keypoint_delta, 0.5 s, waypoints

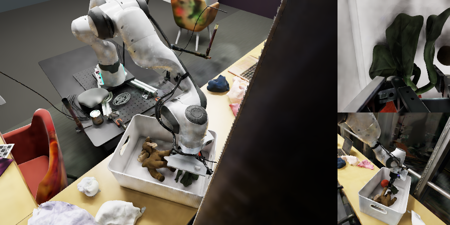R 74 773 389, -3 100 2, -96 -3 28, 44. Camera 827, 0 74 67, 100 0 0

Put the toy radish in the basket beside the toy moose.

R503506495469498507545502485
